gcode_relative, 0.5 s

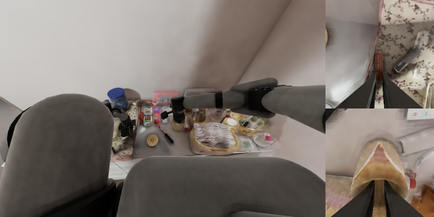R 459 -55 75, 1 -20 -98, 100 9 0, 15. L 378 263 27, -34 -17 -93, -27 96 -7, 9. Base. Camera 65 60 604, 70 0 -72, 0 -100 1

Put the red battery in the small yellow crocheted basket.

T1 G91 G1 X-1.8 Y5.1 Z23.0 A0.3 B0.0 C0.7 S16.0
T2 G91 G1 X-2.7 Y-2.3 Z4.1 A-0.7 B0.4 C0.0 S5.1
